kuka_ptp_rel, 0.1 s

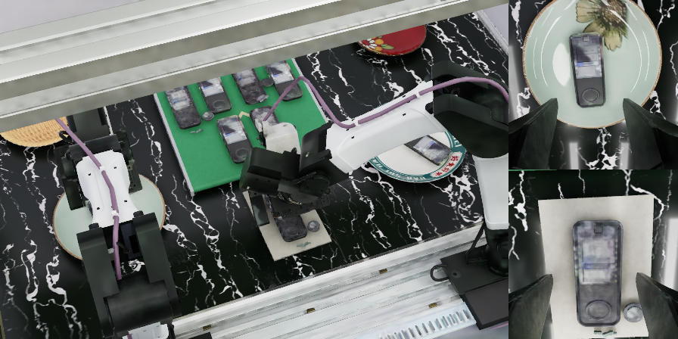R joints 65 109 67 -31 31 60, 219 13 32, 58 0 -81, 0 -100 1, 78. L joints -1 71 48 -33 -1 -1, 291 308 118, 56 1 -83, 1 -100 0, 64. Camera -522 323 1198, 57 -20 -80, -33 -94 0

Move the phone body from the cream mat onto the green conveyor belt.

R: PTP_REL {A1 -0.02, A2 -0.01, A3 -0.01, A4 0.09, A5 -0.01, A6 -0.02}
R: GRIP(77.9)
L: GRIP(64.3)
